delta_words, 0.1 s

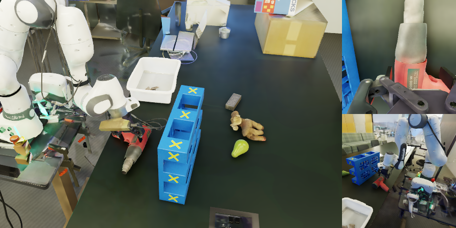R -177 989 1001, 24 97 -6, -94 24 25, 89. Camera 1062, 0 64 77, 100 0 0

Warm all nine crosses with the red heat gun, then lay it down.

R right 11 down 26 cw 1 tipright 1 close 1
